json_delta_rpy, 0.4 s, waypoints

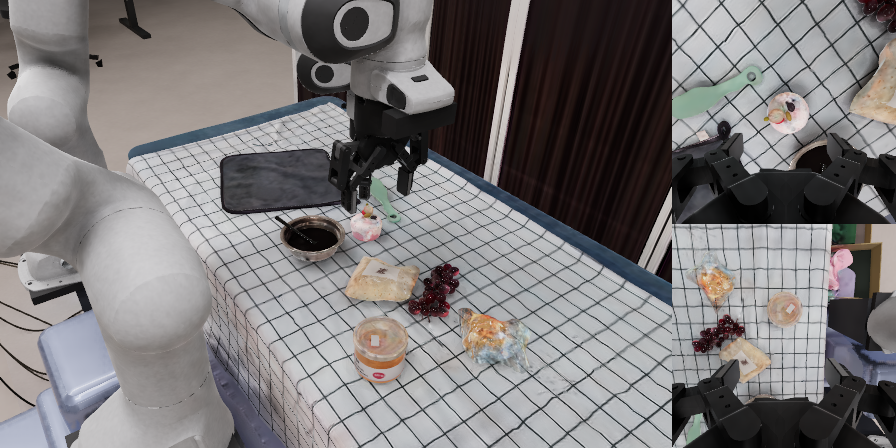R 326 -246 297, -3 -1 -100, -100 -1 3, 85. L 501 22 125, 0 2 -100, -63 -78 -2, 85. Camera -56 -743 701, 43 69 -58, 84 -54 0

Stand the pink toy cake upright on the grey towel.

{"left": {"position": {"x": 1.0, "y": -6.2, "z": -3.7}, "rotation": {"roll": -1.5, "pitch": 0.0, "yaw": 2.0}}}
